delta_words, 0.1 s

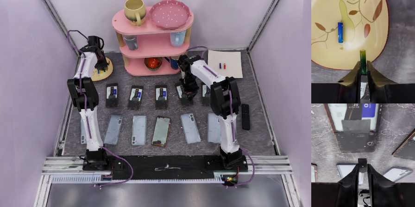R 149 930 512, 2 100 -4, 98 -1 20, 13. L -356 909 718, -13 87 47, 96 -1 29, 9. Camera 989, -4 89 46, 100 4 0

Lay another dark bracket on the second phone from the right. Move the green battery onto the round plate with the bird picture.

R right 9 down 3 away 16 tipaway 2 ccw 1 tipleft 1 close 13 L left 24 down 6 away 26 tipaway 4 cw 5 tipleft 1 close 9
